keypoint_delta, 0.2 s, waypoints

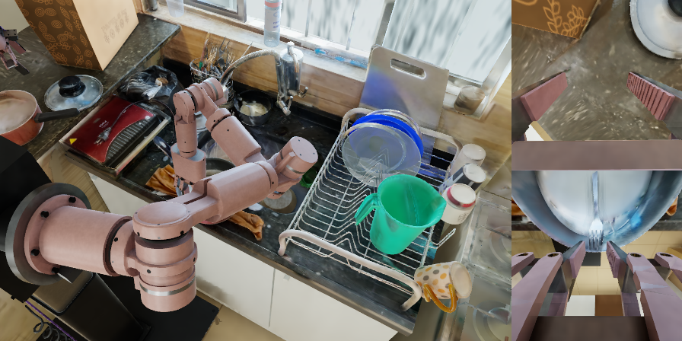R -175 901 582, -6 99 -12, 88 -1 -48, 32. L -720 753 998, 14 95 27, 35 21 -91, 81. Camera 1162, 0 79 61, 100 0 0

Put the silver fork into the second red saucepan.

R500497500493501504508501496 L500500500500500500500500500
